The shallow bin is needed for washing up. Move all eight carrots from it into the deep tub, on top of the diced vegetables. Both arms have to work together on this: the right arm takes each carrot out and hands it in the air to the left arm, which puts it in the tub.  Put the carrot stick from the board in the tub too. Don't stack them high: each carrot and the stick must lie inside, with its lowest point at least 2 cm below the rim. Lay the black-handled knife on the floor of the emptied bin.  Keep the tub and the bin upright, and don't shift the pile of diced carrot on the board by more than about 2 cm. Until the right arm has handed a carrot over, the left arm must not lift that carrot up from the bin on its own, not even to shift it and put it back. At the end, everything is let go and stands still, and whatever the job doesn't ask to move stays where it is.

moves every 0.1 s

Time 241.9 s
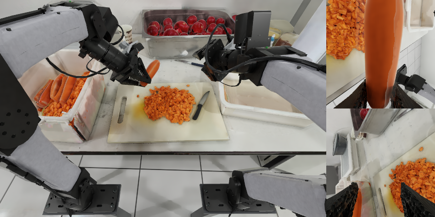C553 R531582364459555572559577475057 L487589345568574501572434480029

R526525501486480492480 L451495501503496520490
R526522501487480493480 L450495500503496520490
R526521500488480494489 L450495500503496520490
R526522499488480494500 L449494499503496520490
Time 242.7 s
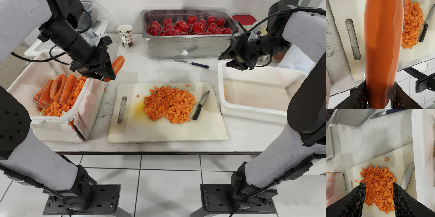C553 R556590375455574550577561480038 L458586346537592512592464485029

R527523494485482497500 L447493501503496520490
R526523493484483498500 L447495500503496519490
R525525493484483498500 L447496500503496517490
R525529491483484498500 L447496501503497516490
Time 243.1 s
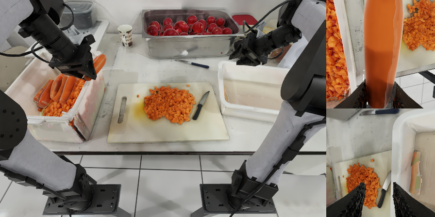C553 R568593380454580539583554488038 L443585346522596516597480489029

R521537488483486498500 L448496502502498515490
R517545486483488498500 L448496502502499514490
R507551483483491500500 L448497503502499513490
R501553485485493501500 L448500503501499512490
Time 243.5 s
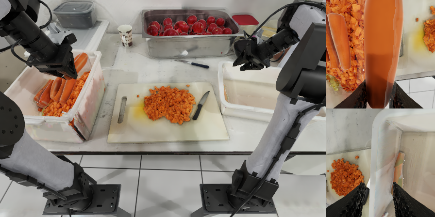C553 R574603381455584529587549492038 L428584345512597520599490492029

R497554486487495502500 L448501504501499512490
R495558487488496502500 L448502506501499511490
R496547489490497502500 L447503508500499511490
R498534491492498502500 L446505511501499511490
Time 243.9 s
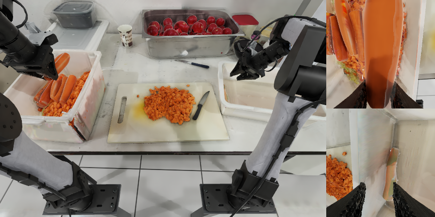C553 R575614380454586523587548491038 L415583343503598522600498494029

R497521491493499502500 L445508513501499511490
R496517490493499503500 L444510513501499512490
R495517488492499503500 L457508515501500510490
R494517487492499503500 L460511516502500509490
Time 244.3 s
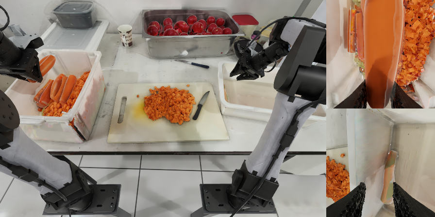C553 R575614381455586524587548492038 L404585343497598521600504496029

R495517487492499503500 L463513515502500508490
R496513490494499503500 L461516514502499507490
R497507493496499502500 L469516513500498505490
R497501494497500501500 L474521512499499504490
